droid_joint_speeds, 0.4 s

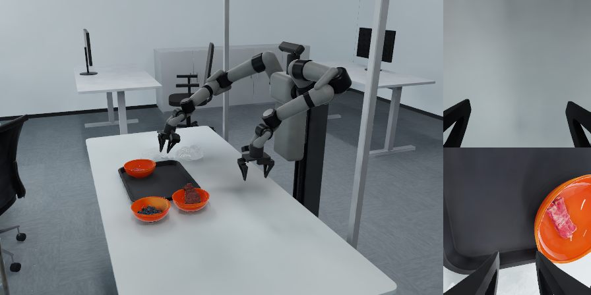R joints -57 36 -62 -82 -15 28 -54, 575 -172 119, 30 4 -95, 95 9 30, 34. L joints -60 90 -78 -128 -4 27 -54, 309 308 140, 2 0 -100, -100 1 -2, 89. Camera 967 1695 823, -33 -88 -34, -94 35 0

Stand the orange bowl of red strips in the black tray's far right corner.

[0.00, -0.01, 0.01, 0.02, -0.01, -0.02, 0.00, 0.60, 0.00, 0.00, 0.00, 0.00, 0.00, 0.00, 0.00, 0.01]
